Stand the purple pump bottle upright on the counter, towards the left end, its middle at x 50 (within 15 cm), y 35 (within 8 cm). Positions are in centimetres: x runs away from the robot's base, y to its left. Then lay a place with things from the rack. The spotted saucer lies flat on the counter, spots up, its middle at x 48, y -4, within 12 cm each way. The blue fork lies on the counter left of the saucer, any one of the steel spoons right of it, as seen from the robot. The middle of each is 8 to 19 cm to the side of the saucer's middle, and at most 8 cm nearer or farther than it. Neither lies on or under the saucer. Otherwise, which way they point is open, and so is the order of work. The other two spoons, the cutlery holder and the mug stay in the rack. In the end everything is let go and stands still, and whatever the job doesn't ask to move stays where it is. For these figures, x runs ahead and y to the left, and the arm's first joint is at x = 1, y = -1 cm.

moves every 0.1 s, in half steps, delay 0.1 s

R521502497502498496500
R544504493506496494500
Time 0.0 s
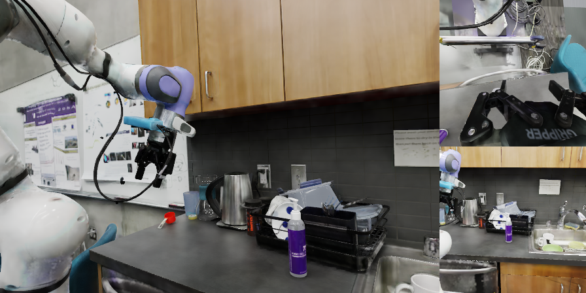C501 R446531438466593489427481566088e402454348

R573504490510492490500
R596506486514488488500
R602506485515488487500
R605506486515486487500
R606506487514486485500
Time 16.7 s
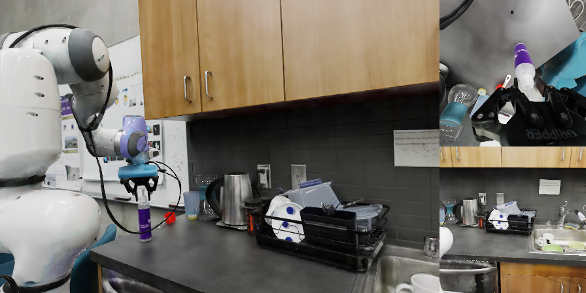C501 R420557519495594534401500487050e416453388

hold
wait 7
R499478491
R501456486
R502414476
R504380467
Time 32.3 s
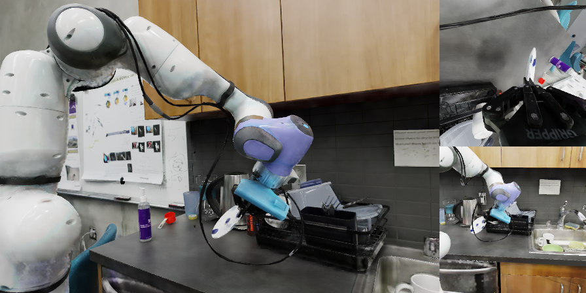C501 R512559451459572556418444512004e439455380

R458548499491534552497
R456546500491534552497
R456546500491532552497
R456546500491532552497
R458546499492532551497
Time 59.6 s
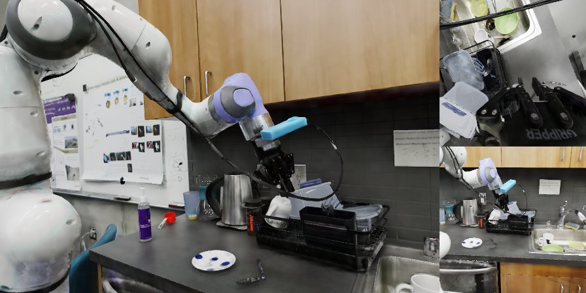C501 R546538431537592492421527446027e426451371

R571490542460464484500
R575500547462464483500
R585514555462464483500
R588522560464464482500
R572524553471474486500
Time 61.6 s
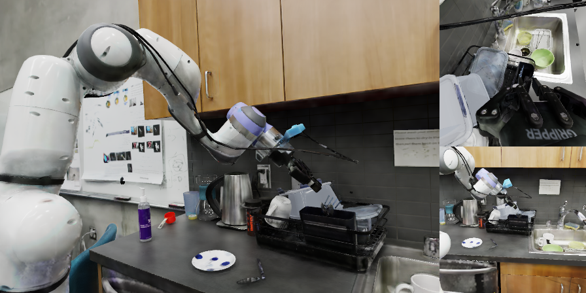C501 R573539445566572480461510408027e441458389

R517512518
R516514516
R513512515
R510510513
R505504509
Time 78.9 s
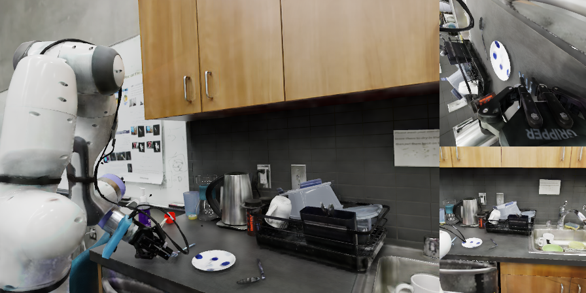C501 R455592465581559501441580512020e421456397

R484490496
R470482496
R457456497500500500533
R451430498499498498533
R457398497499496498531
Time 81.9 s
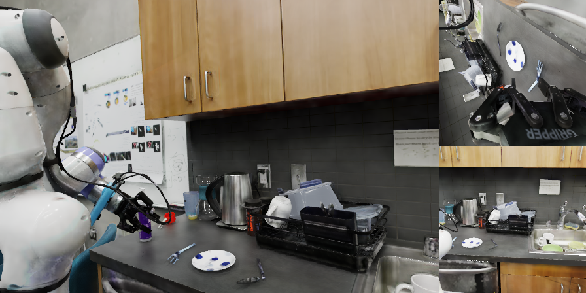C501 R445567465581559501441580512053e403451373

hold
hold
hold
hold
hold
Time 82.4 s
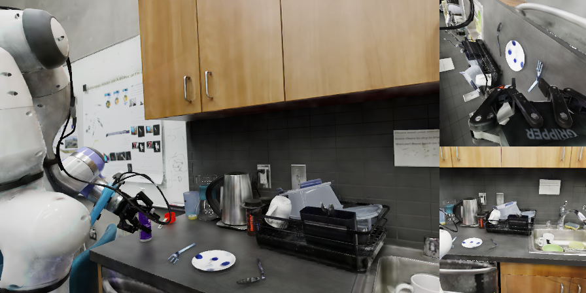C501 R445567465581559501441580512053e402451373

done
